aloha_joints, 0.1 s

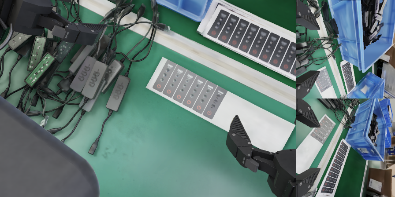R joints 24 -37 -25 -153 -46 70 20, 363 -194 124, 55 53 -65, 64 -77 -9, 108. L joints 15 27 24 -146 102 82 46, 347 167 120, 60 -38 -70, -29 -92 25, 108. Camera 138 -98 750, 20 13 -97, 57 -82 1
[0.256, 0.470, 0.422, -2.553, 1.774, 1.423, 0.806, 1.00, 0.427, -0.648, -0.431, -2.667, -0.805, 1.230, 0.357, 1.00]

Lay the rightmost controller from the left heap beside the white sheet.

[0.118, 0.769, 0.050, -2.487, 2.229, 1.030, 1.385, 1.00, 0.260, -0.804, -0.365, -2.568, -0.955, 1.299, 0.375, 1.00]
